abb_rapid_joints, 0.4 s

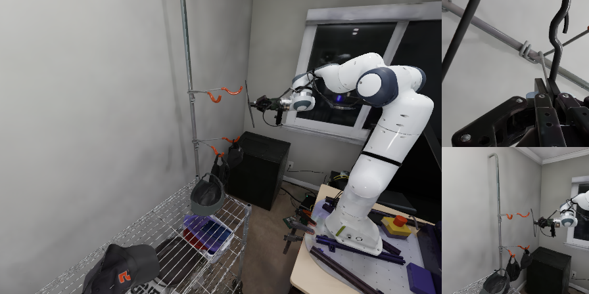R joints -12 -1 -22 -125 103 118 -65, 632 -205 415, 90 42 -8, -16 49 86, 7. Camera 153 785 752, 50 -70 -51, -81 -58 0
MoveAbsJ [-12.5,-1.1,-22.1,-124.6,103.5,117.8,-65.0], vmax, fine, tool0;
g_MoveTo 6.6;

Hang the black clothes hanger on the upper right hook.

MoveAbsJ [-11.3,8.5,-19.2,-119.3,115.1,115.7,-71.8], vmax, fine, tool0;
g_MoveTo 0.3;
